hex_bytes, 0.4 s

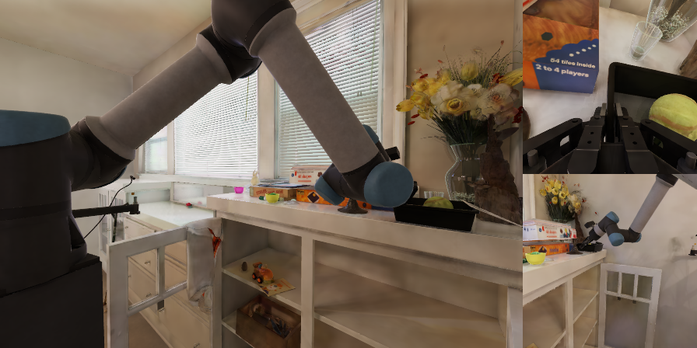R 413 109 629, 65 62 44, 70 -25 -67, 8. Camera 148, 0 3 100, 100 1 0

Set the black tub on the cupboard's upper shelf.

75480D69983781C7C6FFF
